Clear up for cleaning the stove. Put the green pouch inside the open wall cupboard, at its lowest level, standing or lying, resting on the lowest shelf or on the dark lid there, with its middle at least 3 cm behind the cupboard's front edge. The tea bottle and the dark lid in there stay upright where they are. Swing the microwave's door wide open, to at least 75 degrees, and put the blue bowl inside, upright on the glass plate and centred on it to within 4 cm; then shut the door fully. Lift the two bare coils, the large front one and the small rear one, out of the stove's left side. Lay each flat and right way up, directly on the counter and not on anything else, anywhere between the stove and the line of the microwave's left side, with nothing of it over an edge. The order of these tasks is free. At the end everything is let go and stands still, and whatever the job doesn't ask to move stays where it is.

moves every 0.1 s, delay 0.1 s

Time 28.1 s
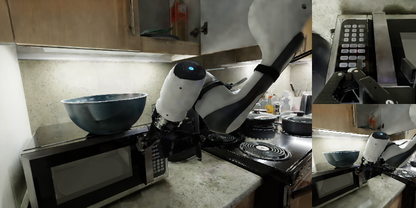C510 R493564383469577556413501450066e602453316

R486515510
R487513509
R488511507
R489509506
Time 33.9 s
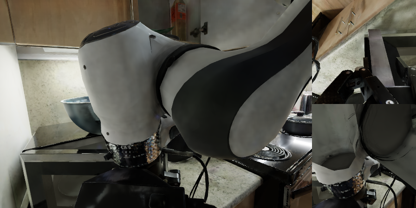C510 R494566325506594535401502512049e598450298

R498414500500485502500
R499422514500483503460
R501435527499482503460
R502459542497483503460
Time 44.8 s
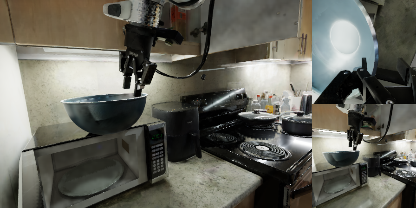C510 R483508361475593528563538432053e610447296

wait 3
R499509502
R497517505
R495523507
R494525507
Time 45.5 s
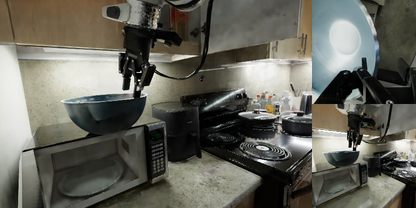C510 R482510362475593528563537432053e608447296

R495524506
R498517503
R499513502
R500510501
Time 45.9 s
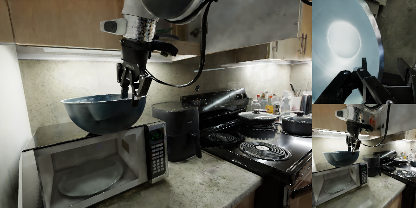C510 R480516364476593528563537432053e605448297

R500510501
R501511502
R500512502
R500513502
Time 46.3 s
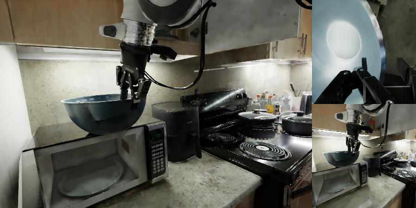C510 R479518364476593528563537432053e604448298

R501510500
R502507499
R502504499500500501460
R503503499500500501460
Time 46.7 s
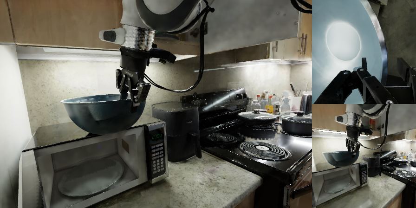C510 R479520365476593528563537432051e603449298

R503503499500500501460
R503503499500500501460
R503501498500500501469
R503500498500500501478
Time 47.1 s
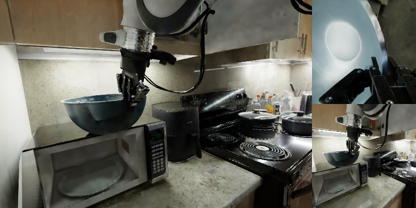C510 R478521365475593528563538432009e603448298

R503498498500500500487
R503497498500500500495
R502495498500500501495
R501495498500500501495
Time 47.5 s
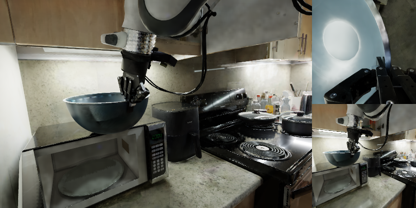C510 R479522365475593528563537432005e604448298

R500495499
R499496499
R498498499
hold
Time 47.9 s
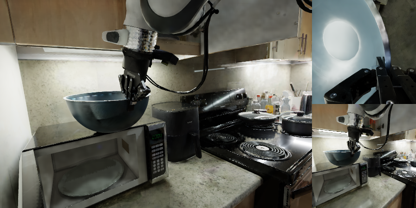C510 R480521364475592528563538432005e605448298

R498501499
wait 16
R501491499
R502483496
R506481491
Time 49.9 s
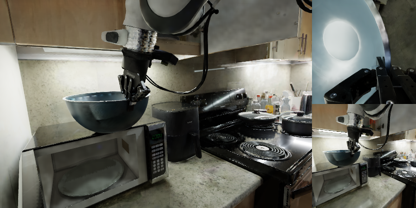C510 R479520364474592528562538432005e605448298

R510483487
R514487484
R516491485
R517494485501500498495
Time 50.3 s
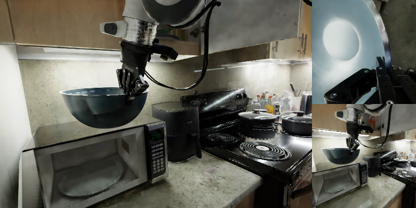C510 R479516361472592528562539432005e607448297

R518496487
R519496487
R519496488
R518496490
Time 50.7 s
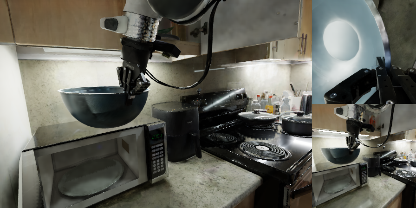C510 R480515359472592528562540432005e609447296

R517497493
R515498495
R514498497
R513498497
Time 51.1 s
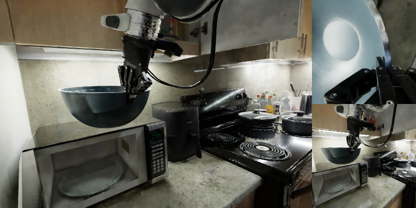C510 R481515358472592528562540432005e610447295

R511498497
R508498498
R505499499
R502500501
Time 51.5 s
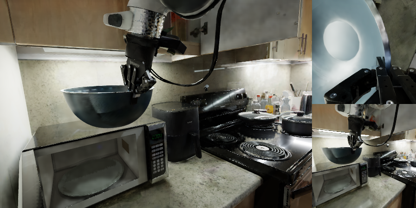C510 R484514357474592529562539432005e612446295

hold
R499501502
R498501502
R498500502
R498500502
R498500502
R498500501
R498500501
R498500501
R498500501
R498500501
R498500501
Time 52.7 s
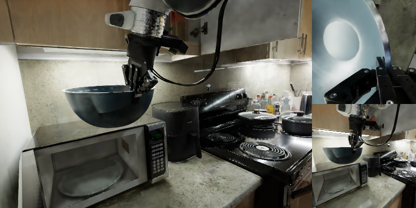C510 R484515357474592529562539432005e613446295

R498500501
R498500501
R498500501
R498499500
R498499500
R498499500
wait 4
R511501489
R521501479
R532502469500499501495
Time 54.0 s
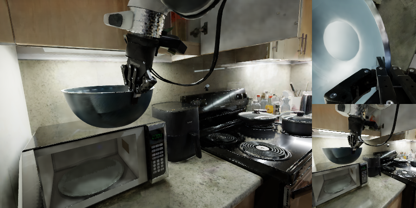C510 R484515356474592529563539432005e614446294

R533501471
R540501467
R543502465500499501495
R546504461500498501495
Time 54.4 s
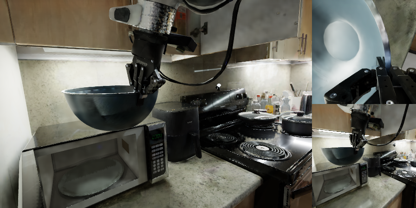C510 R491515348474592529563539433005e621446292

R539505467
R537511466
R535517464
R533522462
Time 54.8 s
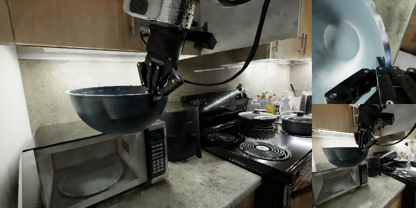C510 R499516340474592529564539434005e630446289

R529528460
R524533461
R521537463
R516529472
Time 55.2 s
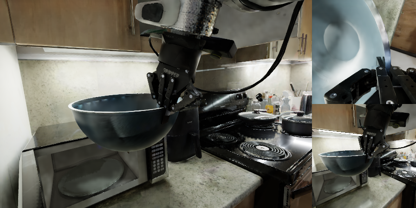C510 R504525329475592529565538434005e636447287

R514531476
R512533477
R511538476
R509544477
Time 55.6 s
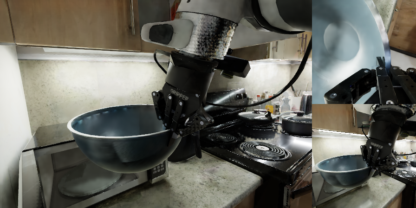C510 R506535323475592529564538434005e636447286

R506547480
R503550484
R499552489500501502495
R496552494
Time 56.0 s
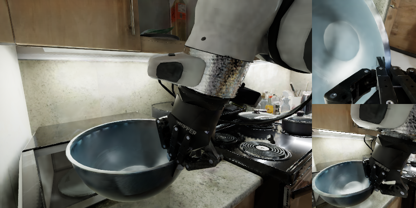C510 R507548318474592529564539434005e632446286

R495552497500502502495
R497540498
R494539501
R490539503500502502495
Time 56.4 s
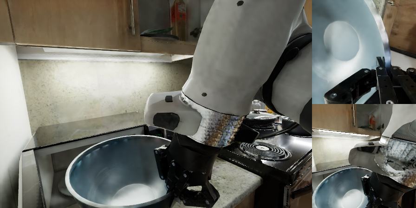C510 R505562317473592530563540434005e622446287

R489536504
R480530511500502501495
R471522518499502501495
R470513518
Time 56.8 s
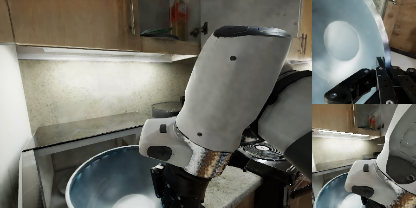C510 R501571319473591531562540433005e612446290

R466507522500502501495
R464505525
R466502524500502501495
R465502528
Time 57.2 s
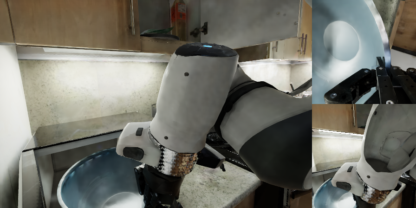C510 R490572325473591530560541431005e602449295

R465503531501502500495
R471503528
R470504530
R470503532
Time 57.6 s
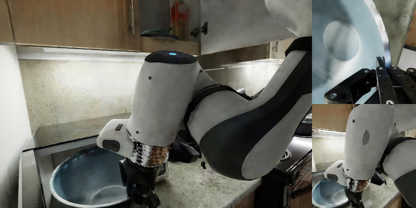C510 R480573333472591531558542430005e594452299

R476502527501500497495
R474503529
R473503531500501497495
R479503524
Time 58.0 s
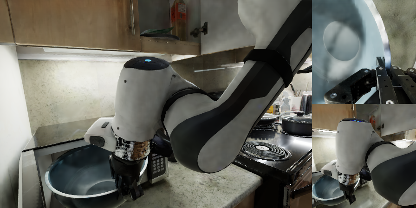C510 R471573342472591532558542430005e586456303

R478503527
R477503529
R475503534500501498495
R474504538
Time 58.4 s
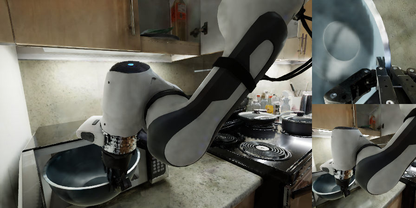C510 R464573349473591532557542430005e581460307

R474505539
R475506539
R476506537501500498495
R478505533
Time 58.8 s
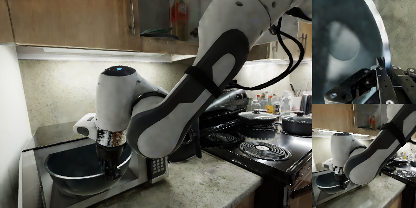C510 R457574361473590533556543429005e575465311

R482504526
R485504521
R488503517
R491503514
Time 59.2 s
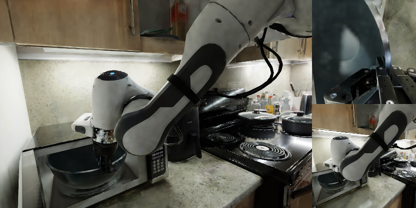C510 R451575368473590534556543429005e571470315

R493503511500500498495
R495503509
R498505505
R500507503
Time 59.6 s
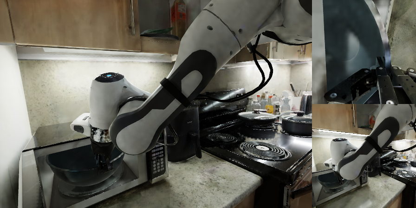C510 R449576372473590534555544429005e569472316

R501509501
R501508501
R501506502
R501503501
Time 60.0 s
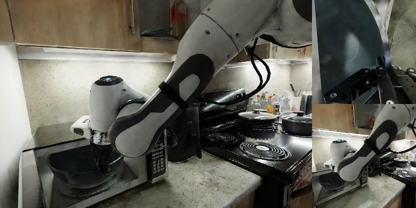C510 R449579372473590534555543429005e568474317

R501500500500499499520
R502500500500499499520
R502500500500499499519
R502500499500499499509
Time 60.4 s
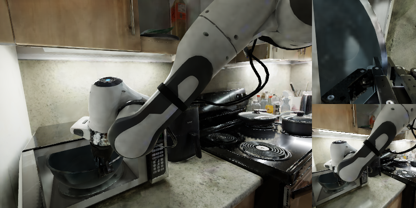C510 R449579372474591533556542429024e568474317

R502497500
R501496499
R501497499
R501497499
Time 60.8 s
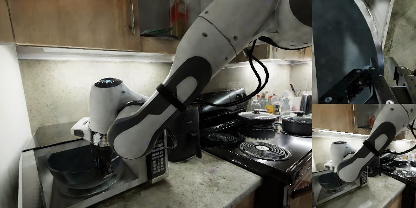C510 R449579372474591533556542429025e567474317

R501497499
R501497499
R501497499
R501497499
R501497499
R501497499
R501497499
R501497499
R501497499
R501497499
R501497499
R504487496502500501500
R506476493503500502500
R508466491505501504500
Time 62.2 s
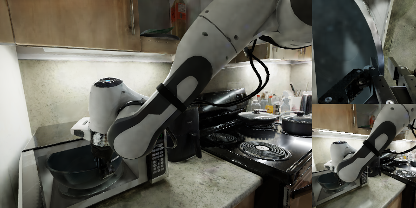C510 R449579371474591533557542430024e568473316

R500500500500500500500
R500500500500500500500
R502518501
R503525501498500497500
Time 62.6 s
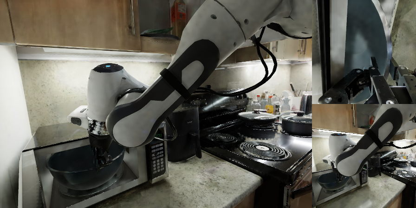C510 R448569371470589535556546431024e570470314

R503526501498501497500
R503526501498501497500
R510519497500502498500
R516512493501502499500
R519508486506503503500
R519503480510503507500
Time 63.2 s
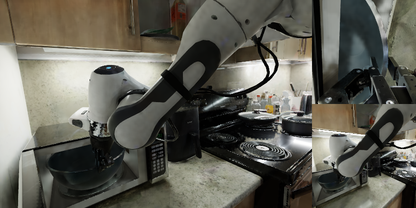C510 R450571370471588537556547431024e571469311

R518509474514502511500
R516516471515502513500
R510529478514504512476
R503539487512506511476
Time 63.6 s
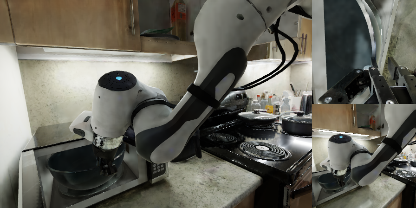C510 R453571364463577552548564440022e571466304

R493537502508506508478
R484535513506505506488
R477528522503503504500
R472522528502502503500
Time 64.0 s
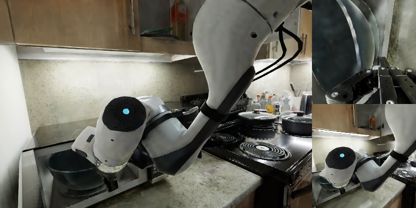C510 R454576365462570560539571442000e567468299

R475519522
R478518519
R479519516
R480519515
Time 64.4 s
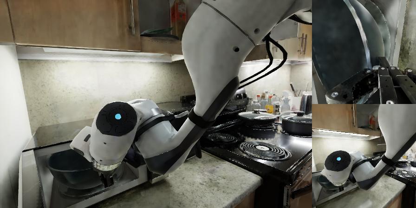C510 R449576372463568563536573442000e563472300

R480520514
R482521512
R484521508
R485521507499498499500
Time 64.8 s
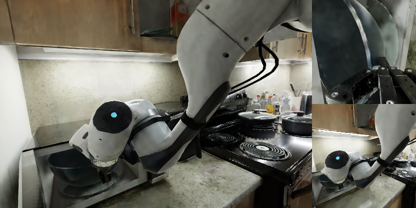C510 R447576376463568563536573442000e562474302

R485521506
R485520507
R486520508
R488521507
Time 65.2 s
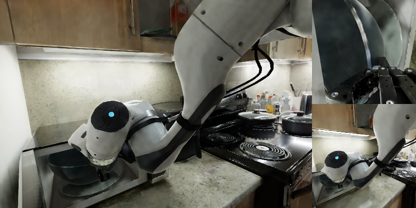C510 R445576377462568563536573442000e561476303

R489521505
R491521503
R491521501
R492520500
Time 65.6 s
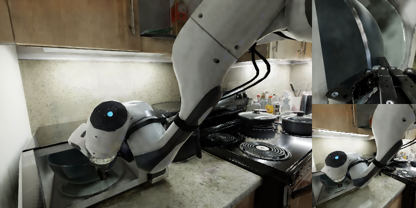C510 R444576378462568563536573442000e560477304

R492520500
R493519501
R495514501
R496507500
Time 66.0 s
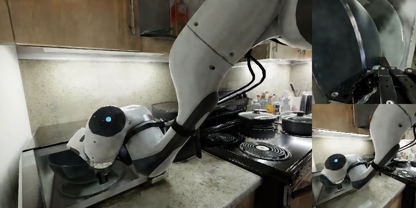C510 R443581379463569562537572442000e559479305

R498501499
R499497499
R501496499
R502497499
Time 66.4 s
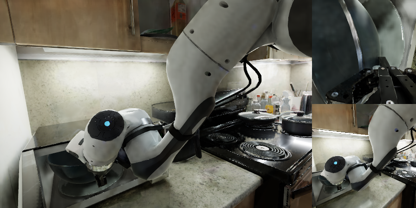C510 R442581379462569562537573442000e558481305

R503498499
R503498499
R503498499
R503498499
R503498499
R503498499
R503499499
R503499499
R503500499
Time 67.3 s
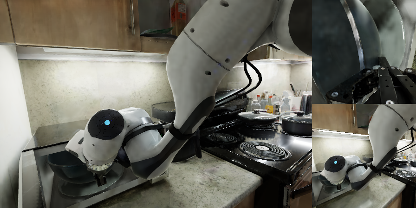C510 R442581379462569562537573442000e558480305

R503501499
R503501499
hold
hold
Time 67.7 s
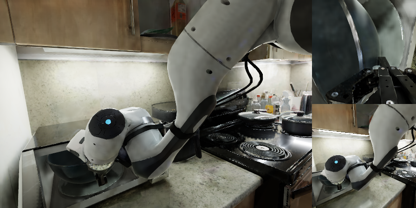C510 R443581378462569562537572442000e558480305

hold
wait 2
R507486481
R514473462
R521460446500501500500
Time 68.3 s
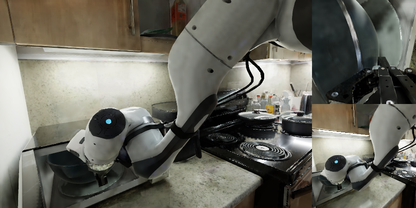C510 R443580375461570561538572442000e561477303

R528452439499502500500
R527449442494502499500
R524449447488501498500
R518451452481499497500
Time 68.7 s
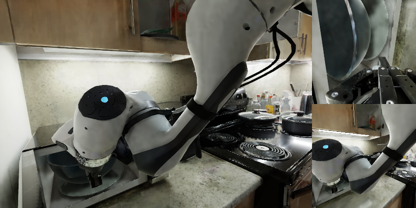C510 R446565356460573556538569438000e570466298

R512452456478497496500
R508454457476496495500
R505455457475496495500
R502457456474495495500
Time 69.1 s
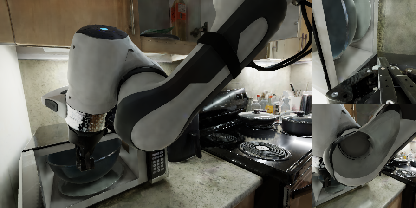C510 R448550341460585534542550424000e581458298

R498457455474495495500
R488466458477495495500
R478476461480496496500
R473486466483497496500
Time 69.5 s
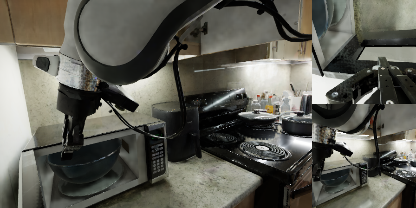C510 R448538327462592510548529417000e585455298

R466496469485498496500
R459502471485498496500
R454506471485498496500
R459507479488498497500
